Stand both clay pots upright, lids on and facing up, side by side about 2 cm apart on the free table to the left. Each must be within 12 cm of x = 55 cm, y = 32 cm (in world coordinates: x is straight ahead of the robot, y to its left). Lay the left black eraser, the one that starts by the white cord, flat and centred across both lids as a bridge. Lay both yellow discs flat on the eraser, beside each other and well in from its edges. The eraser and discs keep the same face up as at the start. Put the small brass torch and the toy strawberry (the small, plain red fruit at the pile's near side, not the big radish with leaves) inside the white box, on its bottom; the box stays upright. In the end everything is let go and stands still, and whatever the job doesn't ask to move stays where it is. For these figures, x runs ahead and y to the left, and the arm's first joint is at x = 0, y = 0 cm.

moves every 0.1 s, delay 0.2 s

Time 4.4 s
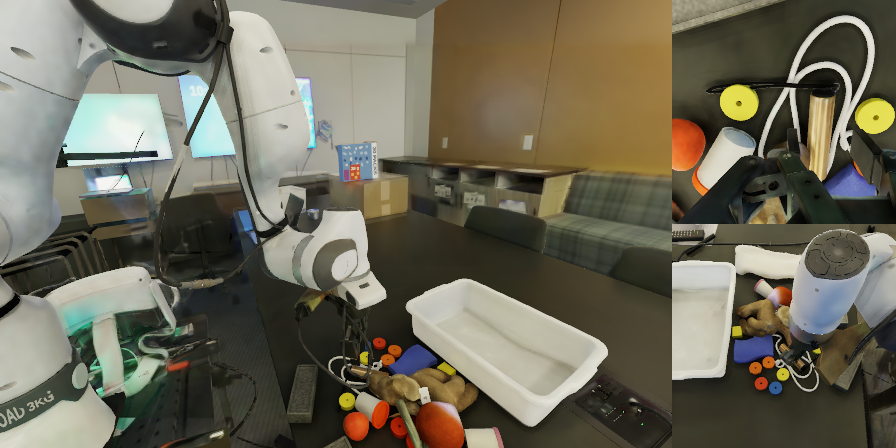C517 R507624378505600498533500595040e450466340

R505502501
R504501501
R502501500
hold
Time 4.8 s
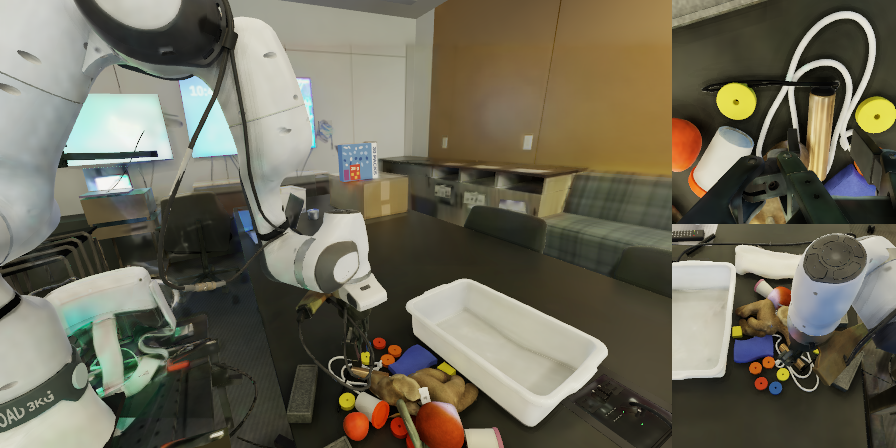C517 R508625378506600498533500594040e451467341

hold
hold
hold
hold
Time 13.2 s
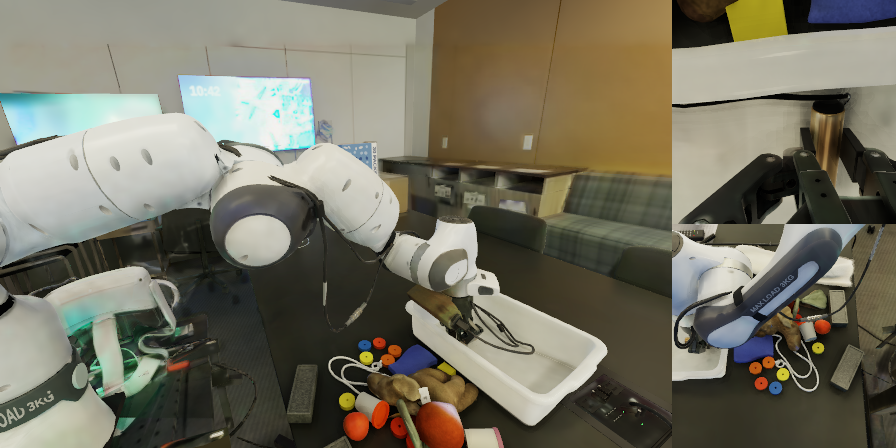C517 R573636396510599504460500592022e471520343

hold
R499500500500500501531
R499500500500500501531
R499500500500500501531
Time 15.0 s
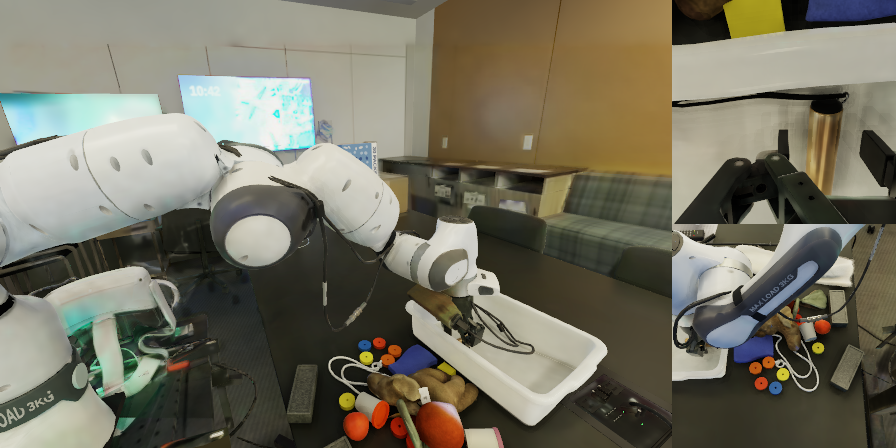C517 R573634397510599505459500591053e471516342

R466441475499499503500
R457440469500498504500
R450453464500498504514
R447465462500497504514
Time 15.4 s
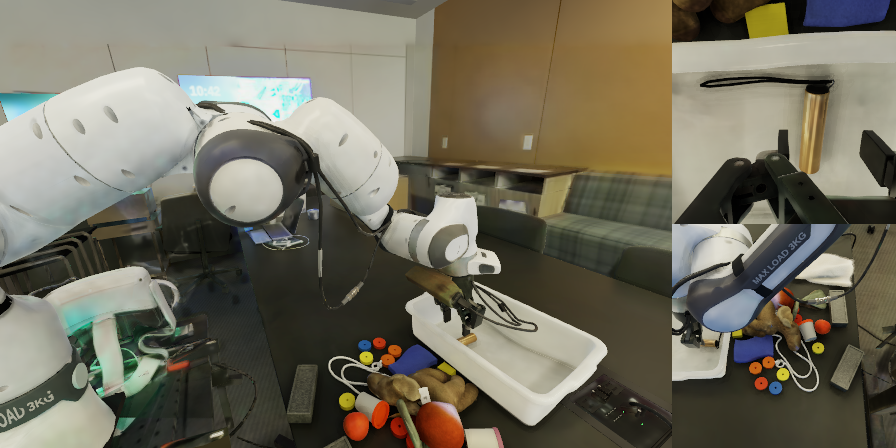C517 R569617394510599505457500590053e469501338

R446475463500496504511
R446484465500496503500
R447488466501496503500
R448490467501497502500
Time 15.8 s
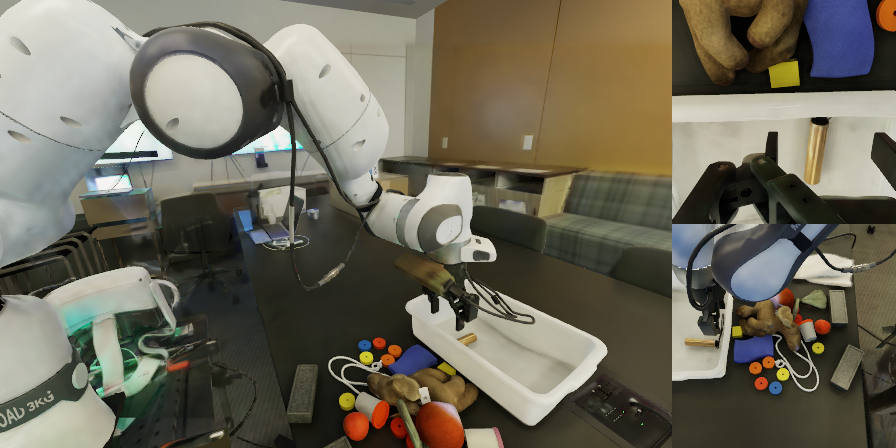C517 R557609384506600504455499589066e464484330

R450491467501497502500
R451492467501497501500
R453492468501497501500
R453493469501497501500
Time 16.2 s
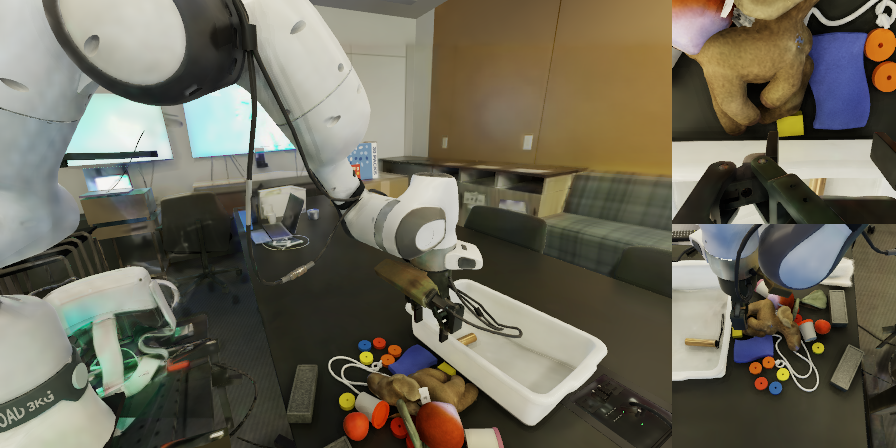C517 R544608375504600504453498588066e459473325

R454494469501497501500
R455494470501496501500
R456496471502496501500
R457498471502496501500
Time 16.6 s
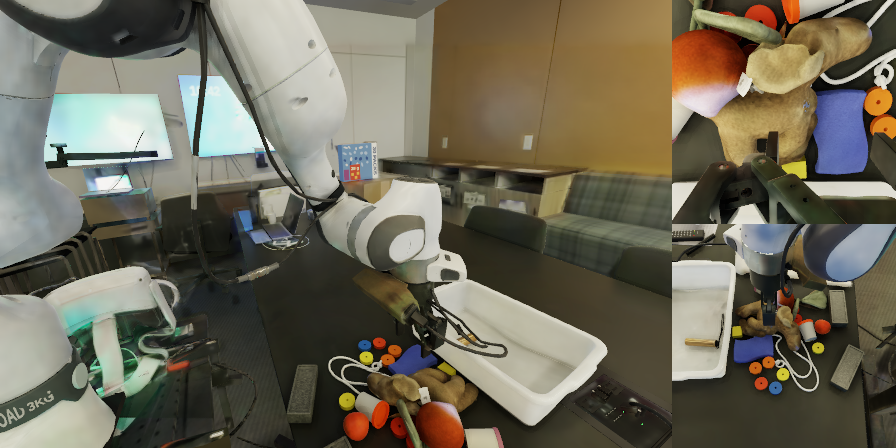C517 R531609365501600504450497587066e453466320

R459500471501497500500
R461505472501497500500
R462509474501496500500
R465511475501496500500
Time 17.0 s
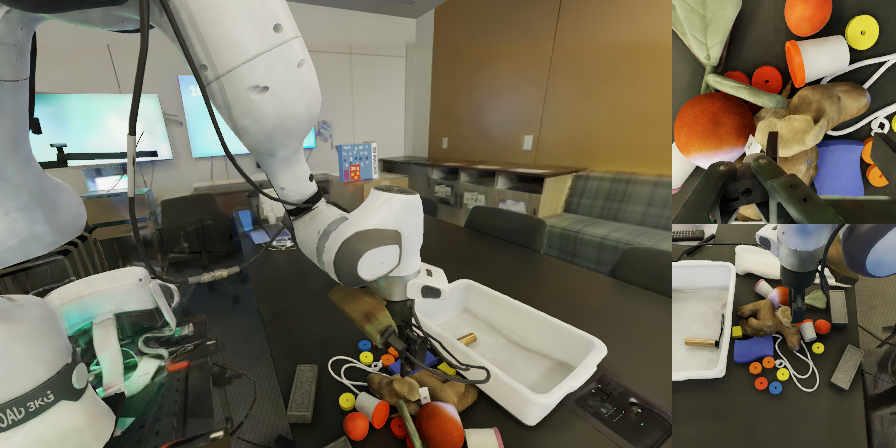C517 R519611356499600505448495585066e449462317

R477507481501497499500
R483508484500497499500
R488508486500497498500
R490509488500497498500
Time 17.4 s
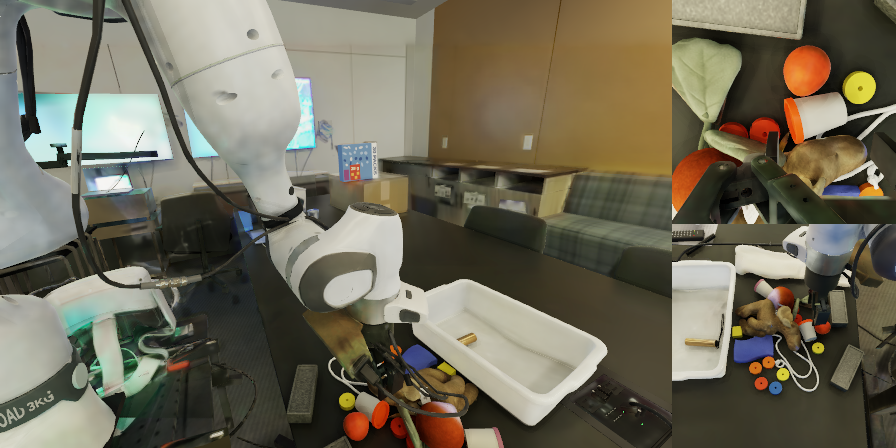C517 R509616350497600506447493585066e447460314

R491509490500497498500
R493508492500497498500
R496507494500497498500
R498507496500497498500
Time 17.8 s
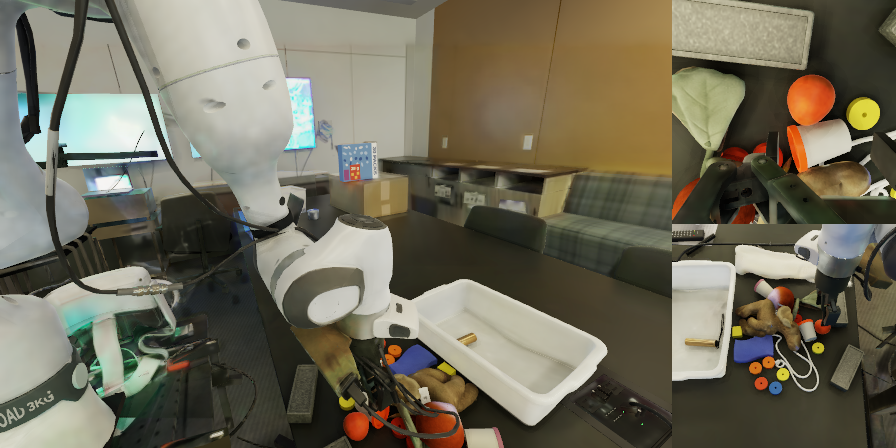C517 R504619346497600506446493584066e447460313

R499507497500497498500
R501506499500497498500
R503508501500497498500
R504509503500497498500
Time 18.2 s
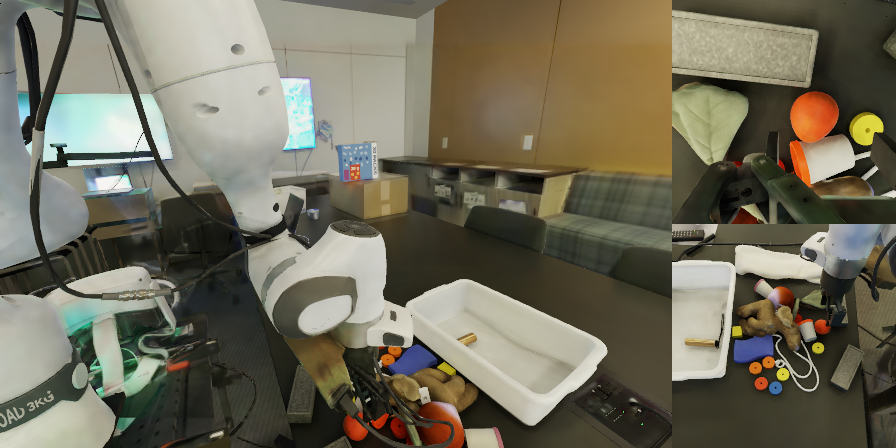C517 R502620344497600506446493584066e447461313

R505508504
R505507505
R506505504
R507503504
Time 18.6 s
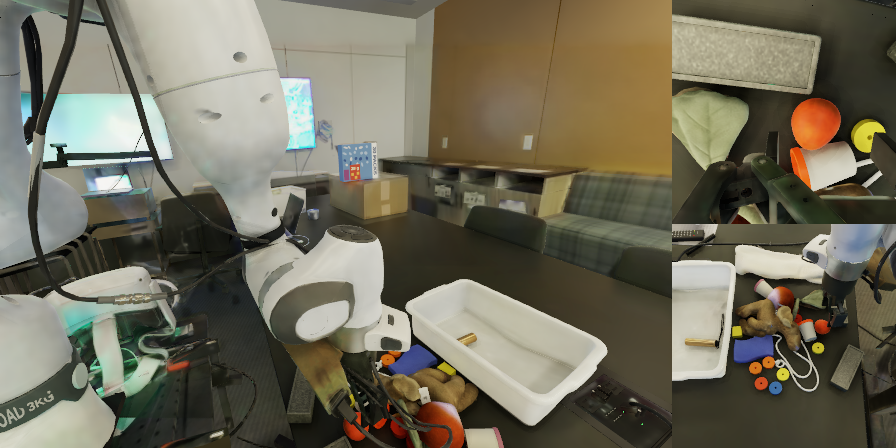C517 R501621344497600506445493583066e448461313

R507503504
R507502504
R507503503
R506502502
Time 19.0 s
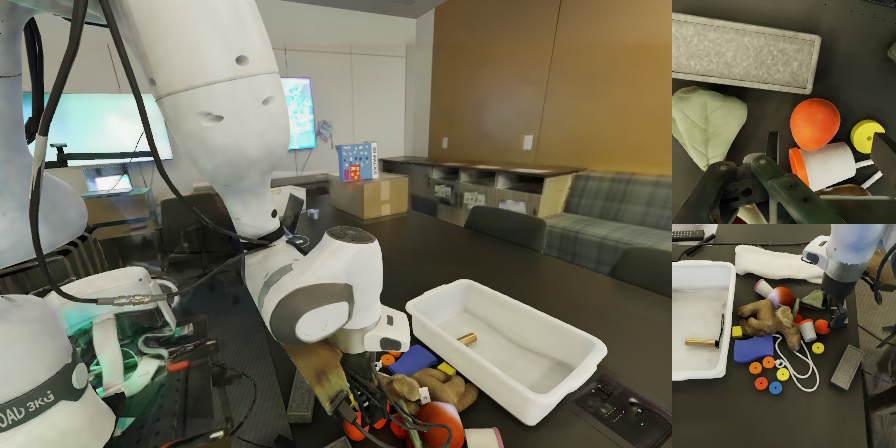C517 R502622344497600506444494583066e449462314

R504502502
R502501501
hold
hold
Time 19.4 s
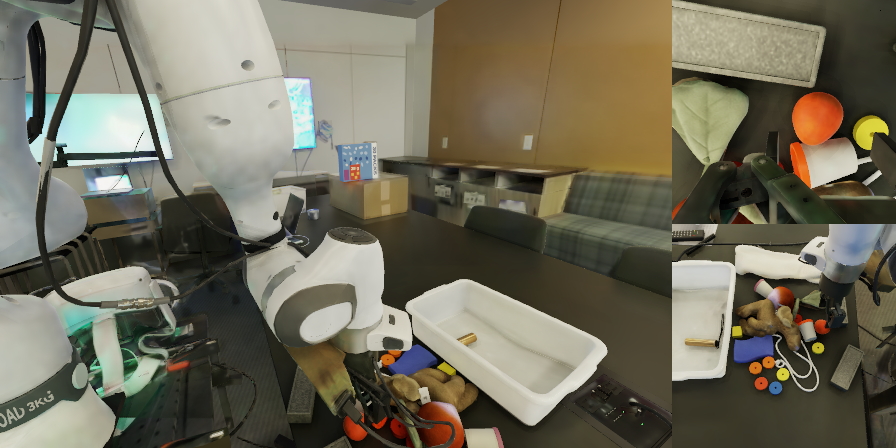C517 R503622345498600506443494582066e449462314

hold
hold
R499511501
R498520501
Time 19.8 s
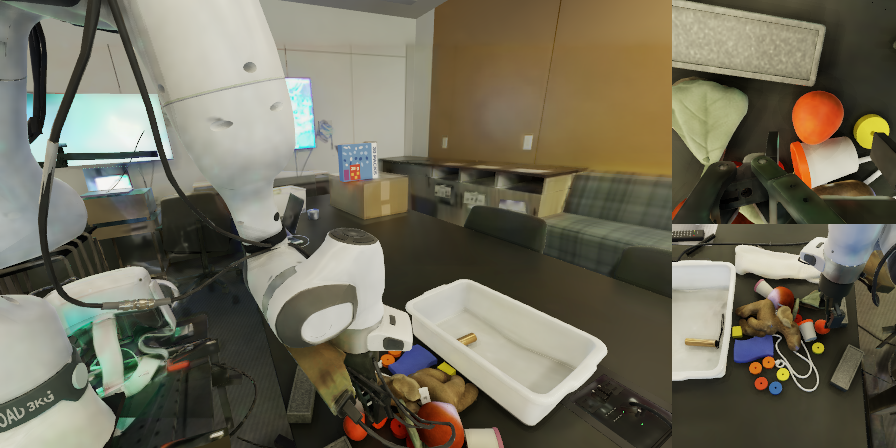C517 R503623345498600506444494582066e450463314

R498526502
R498527503
R500524503
R501520502
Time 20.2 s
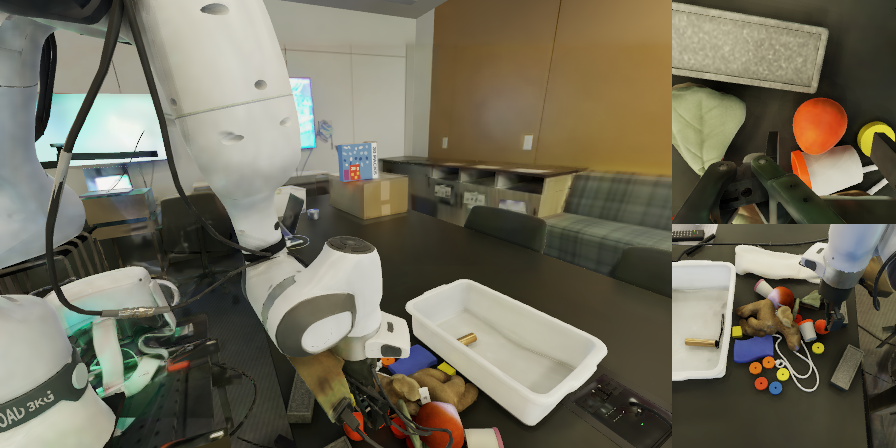C517 R502628345498600505444495582066e453466316

R502516502
R502513501
R501511501
R501510501
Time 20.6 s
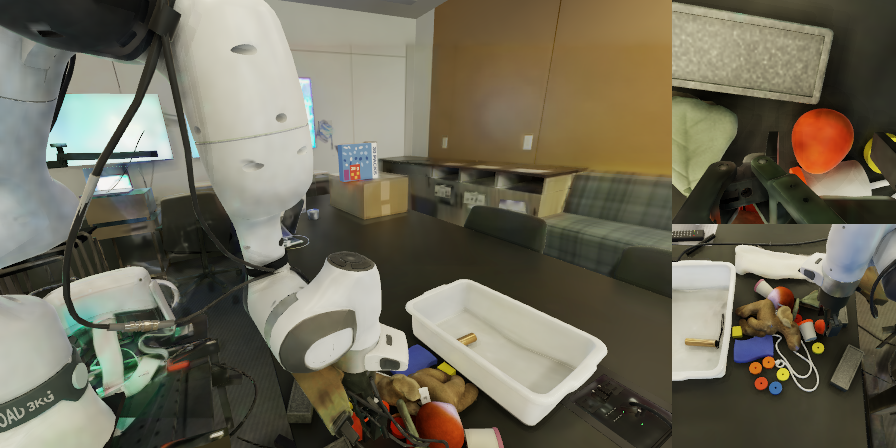C517 R502633346498600506444494582066e456470317

R500510501
R500508501
R500506501
R501503501
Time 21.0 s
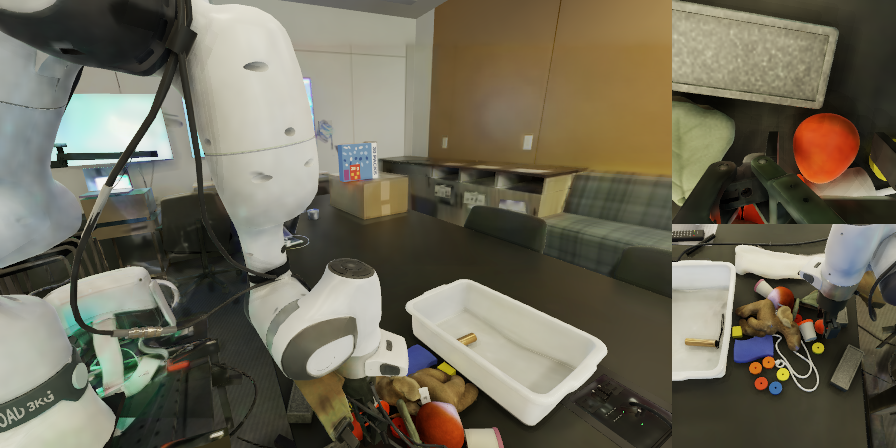C517 R502636346498600506444494582066e458472318

hold
hold
hold
hold
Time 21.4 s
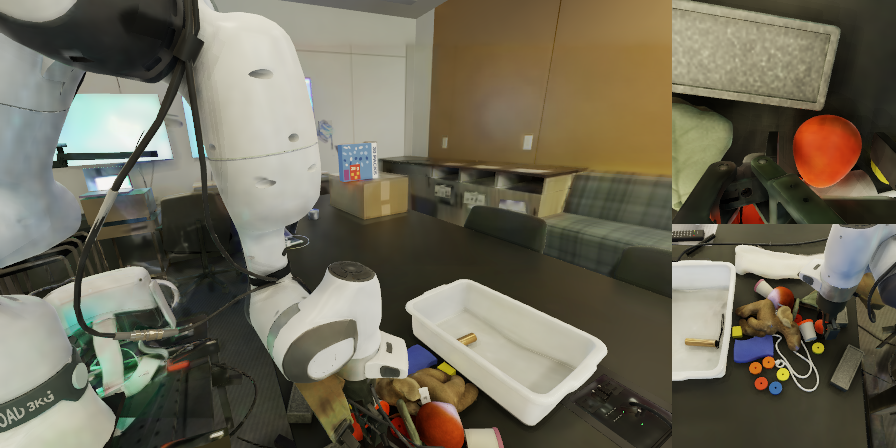C517 R502636346498600506444494582066e459473319

hold
R500501500500501500460
R500501500500501500460
R500500500500500500460
R500500500500500500460
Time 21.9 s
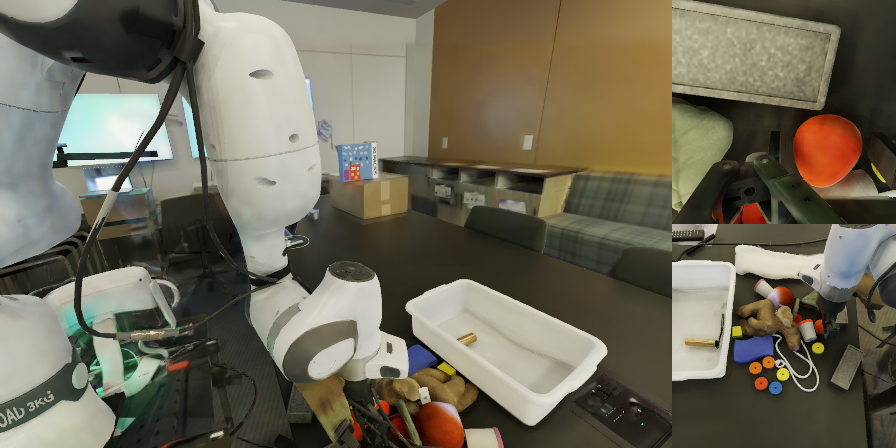C517 R502637346498600506444494583053e459473319

R500500500500500500460
R500500500500500500460
R500500500500500500460
hold
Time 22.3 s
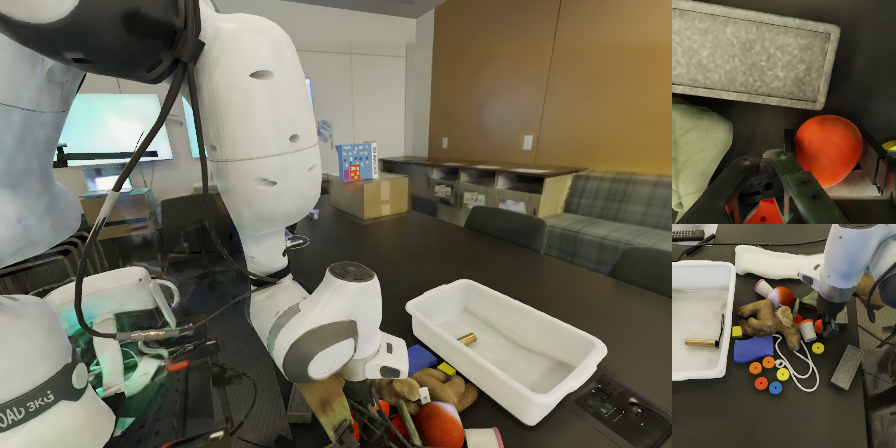C517 R502637346498600506444494583045e458473319

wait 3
R494485499
R489471499
R496455502
R503442504500501500490
R520440505500502499490
R533442506
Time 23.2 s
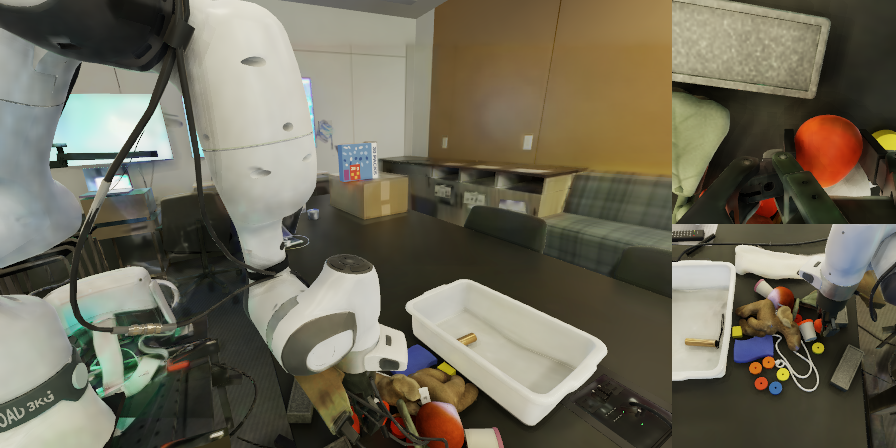C517 R503632348500600507444494583045e456470318

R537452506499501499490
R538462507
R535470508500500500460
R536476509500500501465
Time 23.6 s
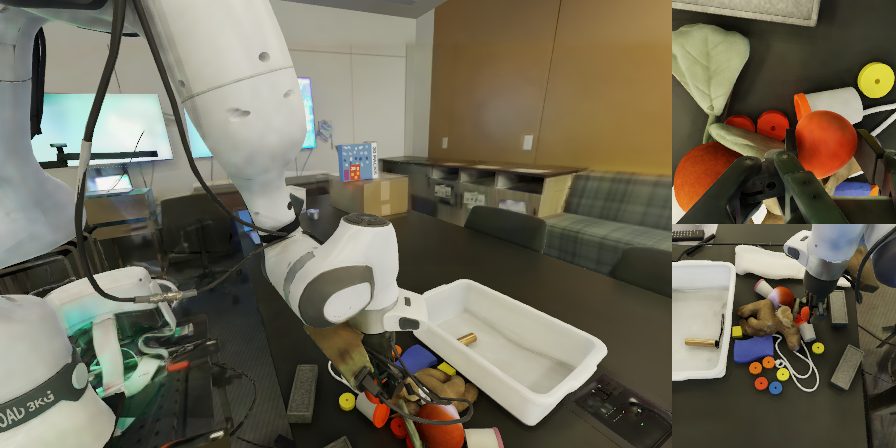C517 R516616352504600506447497585035e450463316

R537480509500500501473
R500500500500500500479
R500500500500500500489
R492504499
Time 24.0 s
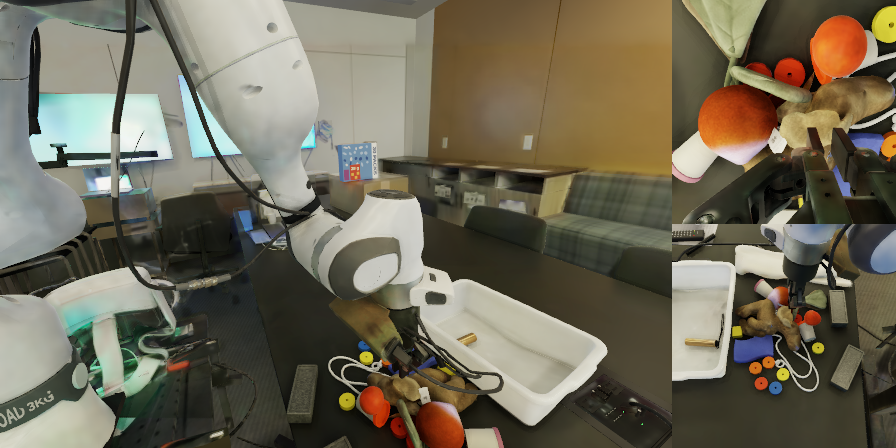C517 R527609354507600506448499585002e449462317

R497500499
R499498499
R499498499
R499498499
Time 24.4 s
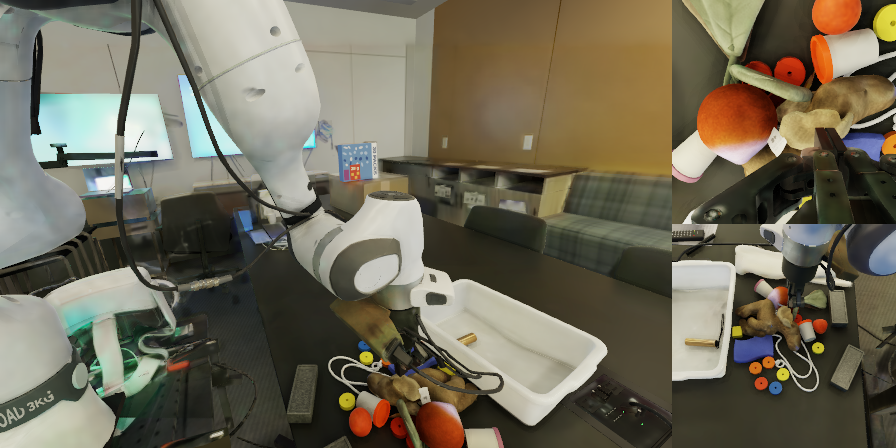C517 R526611354506600506448499585001e450462317

R486503493501499501540
R473508488501497503540
R469509486501497503540
R463510483502496503540
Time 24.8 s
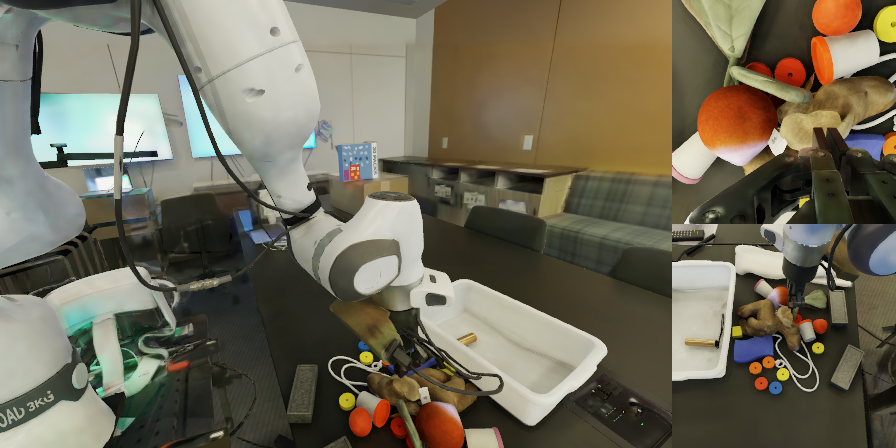C517 R524612353506600506448498585013e450462317

R463509481502495503540
R463508481502494503535
R468507484502494503525
R474506488502494503516
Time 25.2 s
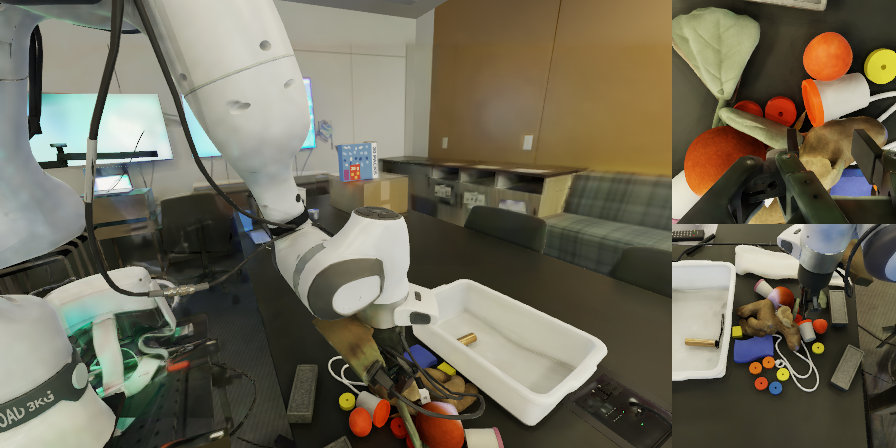C517 R514617349502600507445495583050e449462315

R479505492502495503507
R483504495502495502500
R486504497502496502500
R488504498502496502500
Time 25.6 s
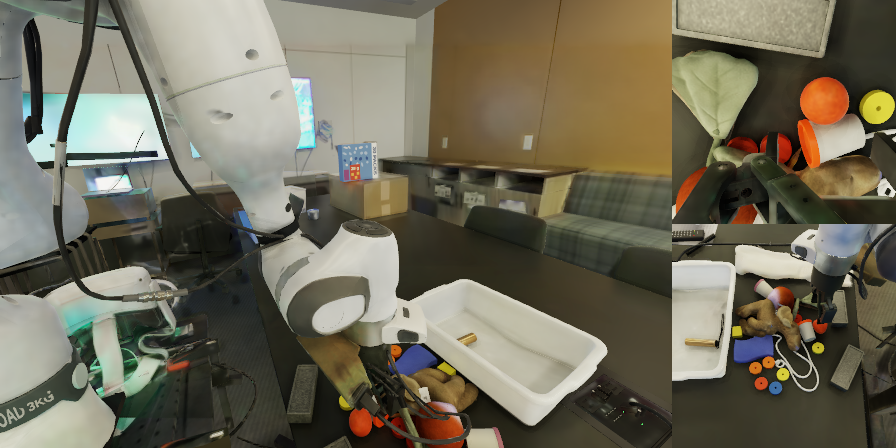C517 R508620346499600508443493582066e449462313

R489505498502496502500
R491504499502496501500
R493505500502497501500
R495507501502497500500
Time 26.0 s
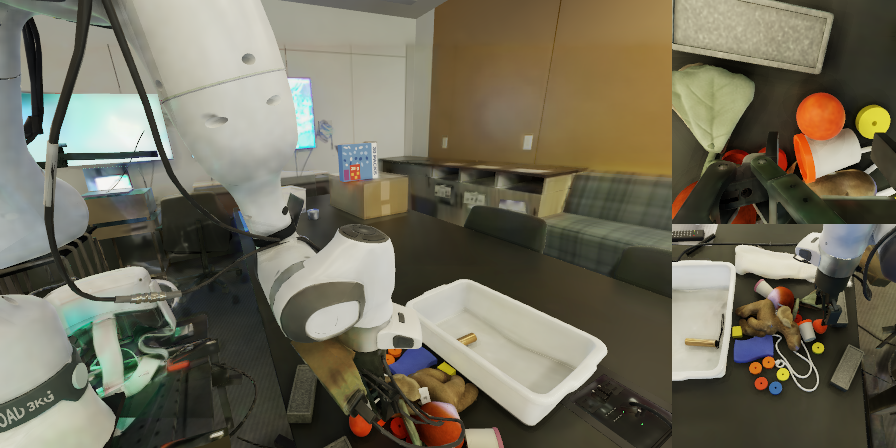C517 R505621345497600508441492580066e449463312

R497506501502498500500
R498504500502497500500
R498503499
R499501498
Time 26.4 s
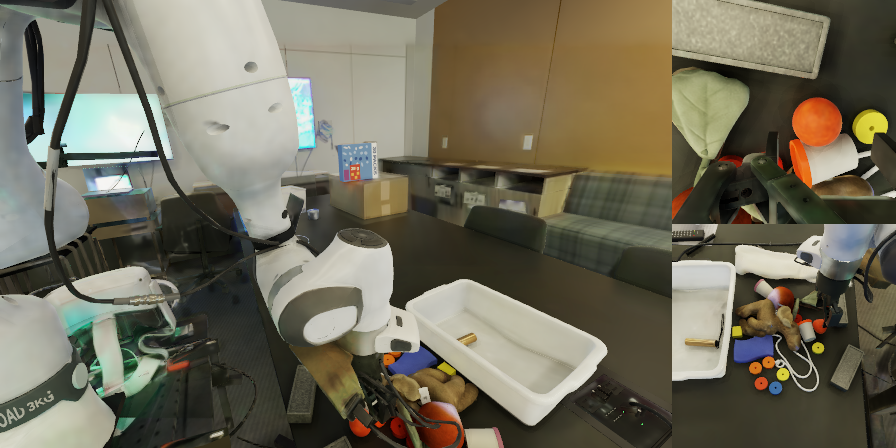C517 R505623346496600509441491580066e450463312

hold
hold
hold
hold
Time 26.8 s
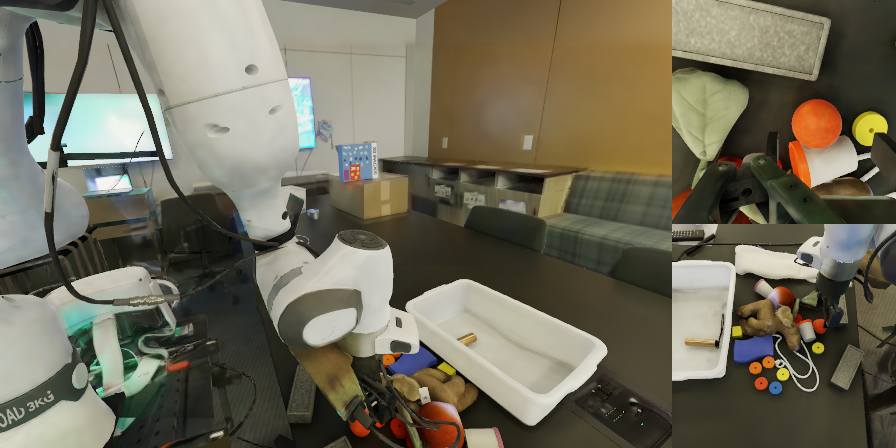C517 R505623345496600509440491580066e450464311

R499500502
R499500503
R499500502
hold
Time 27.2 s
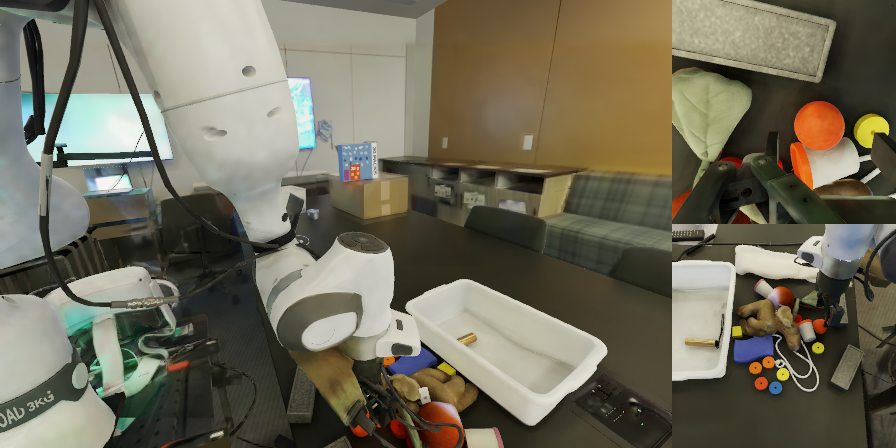C517 R504623345496599510439490579066e450464310

hold
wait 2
R500510502498500500500
R500519504498499500500
R501526505497499500500
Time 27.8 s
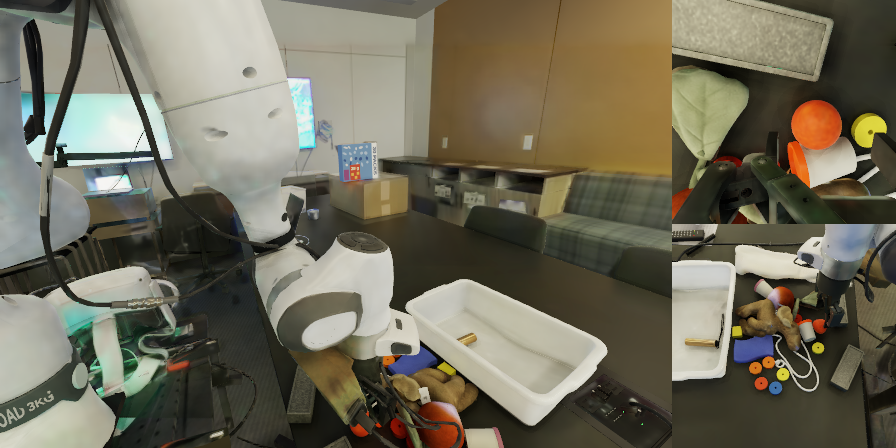C517 R504623345496599510438490578066e451465311

R503526506497500500500
R505524506497500500500
R507520504
R507517502
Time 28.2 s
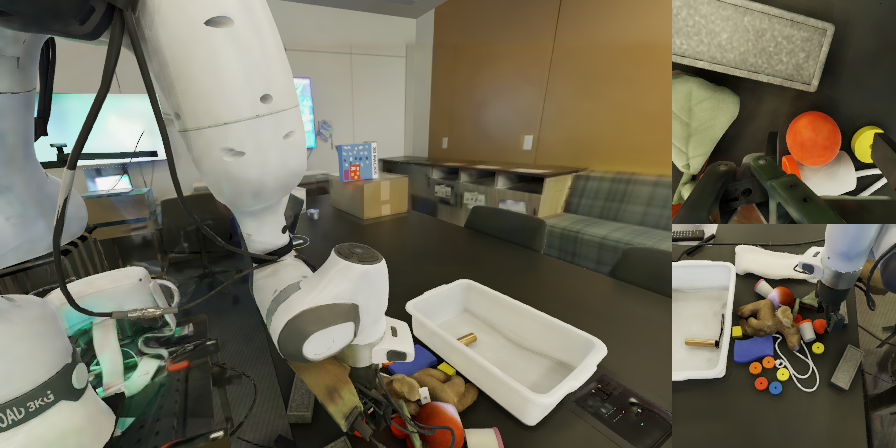C517 R502630347496600509436490577066e454468313

R507515500498502499500
R507513500498502499500
R506513500498502499500
R506512501498502500500
